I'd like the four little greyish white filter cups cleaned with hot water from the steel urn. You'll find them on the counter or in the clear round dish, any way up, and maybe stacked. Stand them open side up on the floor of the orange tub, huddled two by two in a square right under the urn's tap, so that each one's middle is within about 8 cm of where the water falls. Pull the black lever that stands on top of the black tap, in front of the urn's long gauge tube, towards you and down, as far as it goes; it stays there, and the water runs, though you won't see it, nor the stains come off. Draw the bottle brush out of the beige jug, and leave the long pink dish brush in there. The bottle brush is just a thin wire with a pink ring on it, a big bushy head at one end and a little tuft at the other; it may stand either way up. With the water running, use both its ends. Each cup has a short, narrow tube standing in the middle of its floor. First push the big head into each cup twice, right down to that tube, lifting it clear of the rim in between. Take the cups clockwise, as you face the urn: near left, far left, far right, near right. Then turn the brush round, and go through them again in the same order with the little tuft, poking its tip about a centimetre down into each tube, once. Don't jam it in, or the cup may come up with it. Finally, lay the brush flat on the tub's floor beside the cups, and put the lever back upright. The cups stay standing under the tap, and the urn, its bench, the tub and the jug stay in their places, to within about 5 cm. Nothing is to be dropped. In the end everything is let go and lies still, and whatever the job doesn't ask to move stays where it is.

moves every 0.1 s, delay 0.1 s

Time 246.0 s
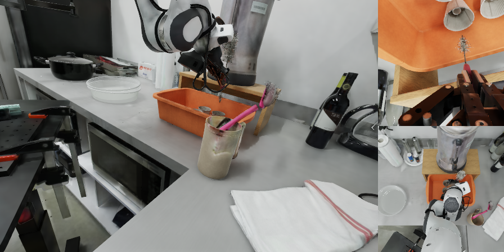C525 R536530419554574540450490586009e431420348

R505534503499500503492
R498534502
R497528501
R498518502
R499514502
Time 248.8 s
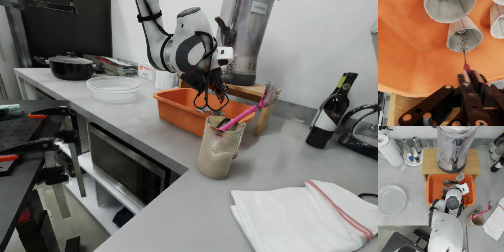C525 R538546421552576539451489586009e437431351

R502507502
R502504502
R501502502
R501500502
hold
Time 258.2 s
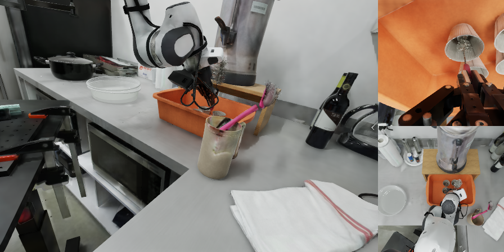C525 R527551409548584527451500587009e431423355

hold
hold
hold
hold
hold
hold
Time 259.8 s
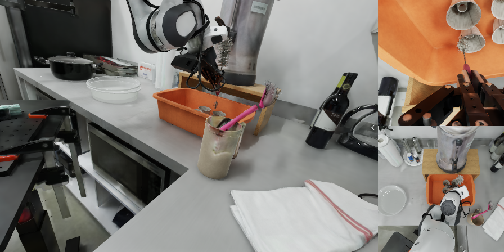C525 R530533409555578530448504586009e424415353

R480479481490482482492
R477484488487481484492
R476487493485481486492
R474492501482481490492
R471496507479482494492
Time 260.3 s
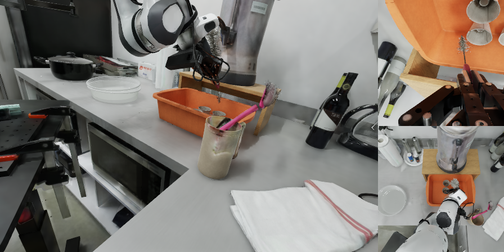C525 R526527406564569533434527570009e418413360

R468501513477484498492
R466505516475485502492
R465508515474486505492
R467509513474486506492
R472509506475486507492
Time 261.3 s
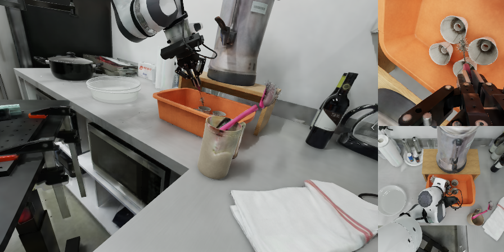C525 R510536417549586512413547516009e407409368

R499507481477483512492
R500507480477483512492
R500507481478483512492
R500509482478483512492
R500513484478482513492
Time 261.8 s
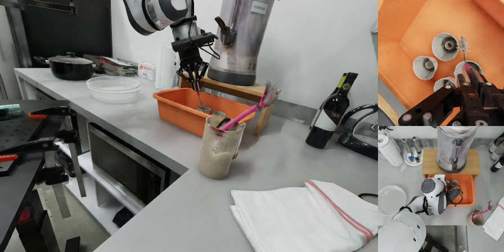C525 R510539412536593496407535488009e411410365

R501515484477482513492
R503517485477482513492
R504517484477483513492
R505517484477483513492
R505516483477483513492
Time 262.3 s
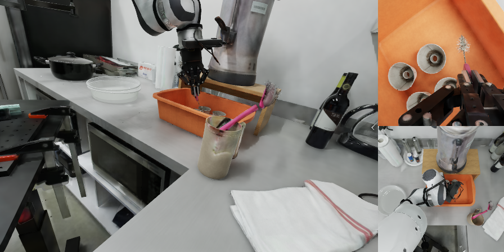C525 R509544408525594477409515462009e415414368

R506522483482486510492
R507525484487489508492
R506527485491492506492
R505523485493494505492
R504517487494496504492
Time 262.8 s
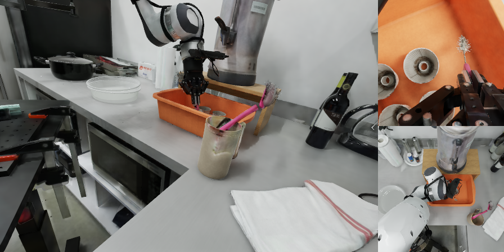C525 R511552404521591465414501449009e419421373

R504512490496497504492
R503509491497498503492
R503507492498498503492
R502507491498498503492
R502508492498497503492
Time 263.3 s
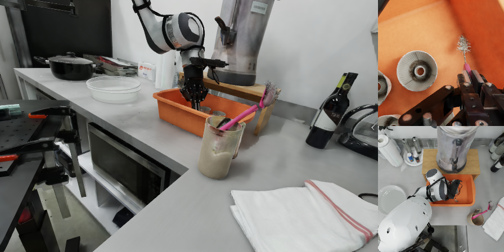C525 R512558402521590462414498448009e422425374

R502509492498497502492
R502507494499497502492
R502505495499498502492
R502502496
R502500496
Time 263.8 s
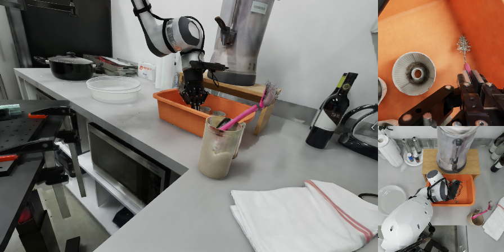C525 R512561401520590461415497448009e423427374

R501500496
R501500496
R500500495
R500499496
R499499497
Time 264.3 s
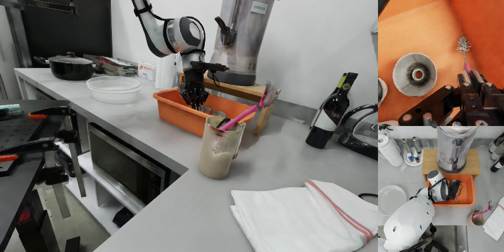C525 R512561400520590462415497447009e424427373

R499498499
R498499500
hold
hold
hold
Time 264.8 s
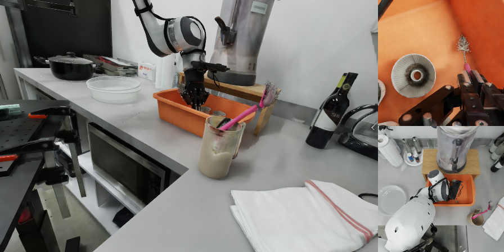C525 R512561400519590461415495447009e425427373

hold
R500505500
R500511500
R500516500
R501520500
R502522502
R503523503
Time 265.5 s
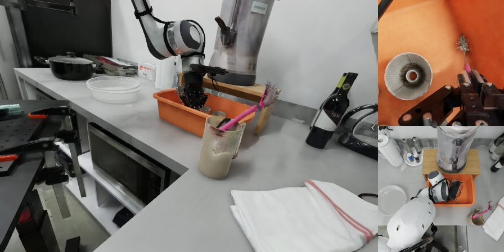C525 R512564399518590460416493446009e426429373

R503524503
R502523503
R502521502502501498492
R502516502502501498492
R503515502502502498492
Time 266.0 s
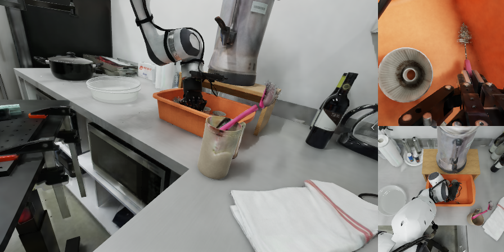C525 R512569399518590460416493446009e427433375

R503514502503502498492
R503515502503502498492
R503515502503502498492
R503513501503502498492
R503512501502501498492
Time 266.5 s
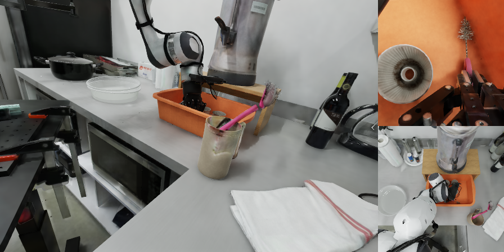C525 R511572399518590459416493446009e428434375

R502511501502501498492
R502510502503501498492
R502510502503502498492
R502510502503502498492
R502510502503501499492
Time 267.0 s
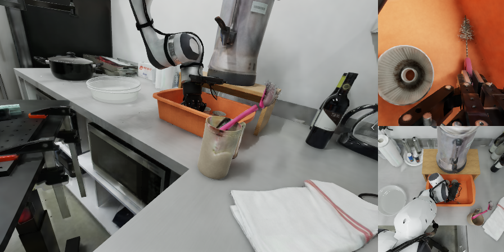C525 R512572399519589459416493446009e428435375

R501509501
R500509501
R500509501
R500509501
R500503500
R500497500
R500497500501500500518
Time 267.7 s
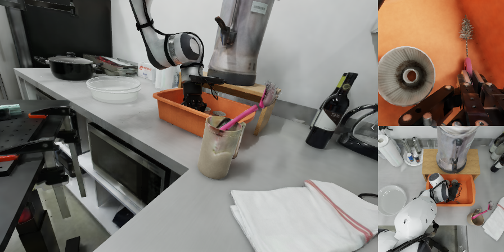C525 R512572400519590460416494447009e428435375

R499497500501500500518
R499497500501500500518
R499497500501500500508
R499497500
R499497500
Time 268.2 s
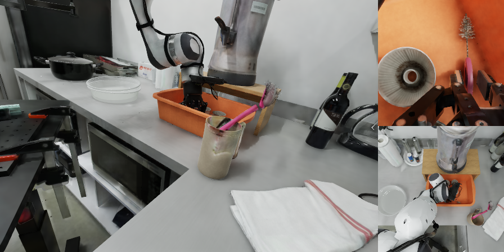C525 R512572399519590460416494447027e428435375

R499497500
R498497500
R498497500
R498497499
R498496499
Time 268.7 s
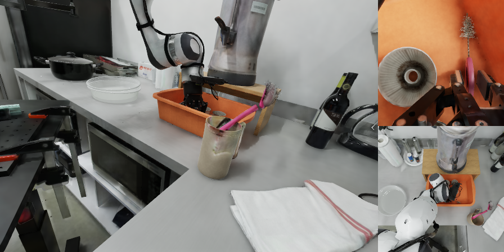C525 R513572400519590461416495447026e428434375

R497485502
R495475504
R493465506
R490460505
R486456505502503500500
R483455504505505500500
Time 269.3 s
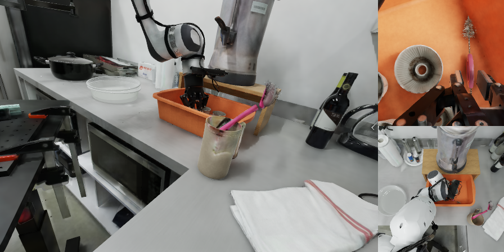C525 R513564403521590463416497446026e426429373

R478450505510509499474
R473447505515513499474
R470444507520516499474
R470443507522517498490
R472445505523517498500
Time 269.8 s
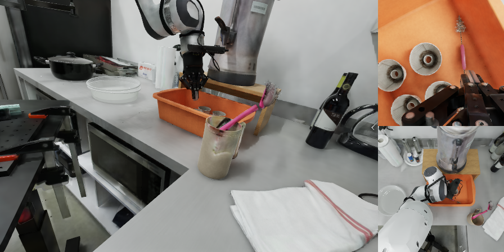C525 R509545408521594474411508456000e419416365

R474447504523517498500
R478450503523517498500
R482452502524517498500
R486453501524517498500
R488453501524517498500
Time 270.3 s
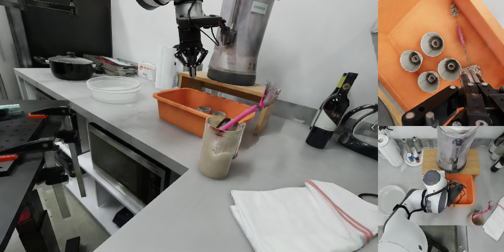C525 R504525410524597498405523478000e407402353

R490455499523516499500
R492456499523515499500
R495459498522515499500
R498461497522516500500
R500465495522516500500
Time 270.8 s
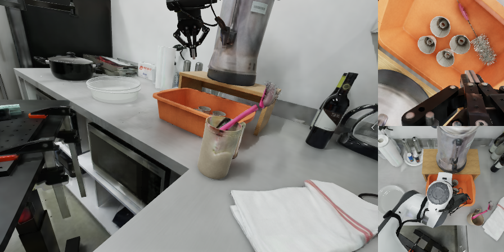C525 R502509411528594521404528506000e396396345

R503468494522516501500
R506472493522516501500
R508475492522517502500
R510476493522517503500
R511477493521517503500
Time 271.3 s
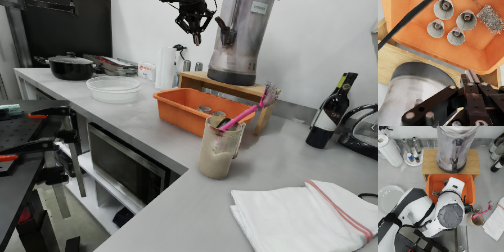C525 R504498408533586539408521533000e388393342

R512476493521517503500
R512475494522517502500
R518473503521515502500
R525472513519514502500
R526476519514509501500
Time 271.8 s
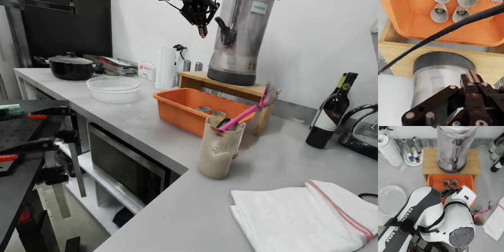C525 R508491405540576551417507555000e386392341

R525481522510506500500
R522489523507503501500
R520495522506503501500
R519498521505502501500
R519498519504502501500
